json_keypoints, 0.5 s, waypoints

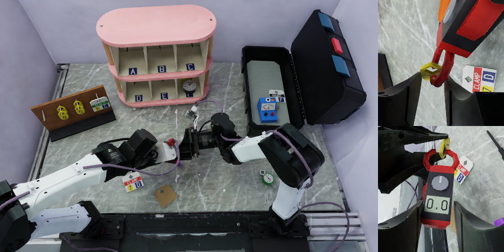R 211 45 125, -4 99 -16, 55 -11 -83, 37. L 219 149 114, 54 -24 -81, -83 -28 -47, 27. Camera -185 13 961, 52 -3 -85, -2 -100 2
{"right": {"points": [216.6, -73.2, 143.7, 195.8, 48.3, 148.3, 227.0, 42.0, 100.8]}, "left": {"points": [153.7, 176.8, 210.5, 198.9, 141.9, 102.4, 238.1, 155.2, 124.8]}}

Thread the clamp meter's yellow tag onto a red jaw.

{"right": {"points": [217.8, -73.8, 144.2, 207.3, 45.8, 134.0, 218.4, 43.7, 117.5]}, "left": {"points": [152.6, 178.1, 210.4, 208.5, 147.7, 108.1, 225.2, 153.3, 117.6]}}
